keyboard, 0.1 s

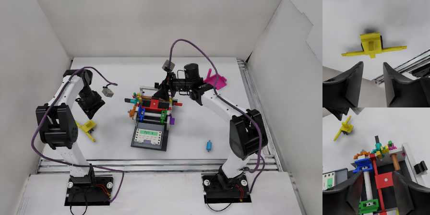R -17 727 542, -93 28 25, 30 17 94, 47. L -356 836 478, 4 100 -3, 67 -5 -74, 35. Camera 946, 0 85 53, 100 0 0

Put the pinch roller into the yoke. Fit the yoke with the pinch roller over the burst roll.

-
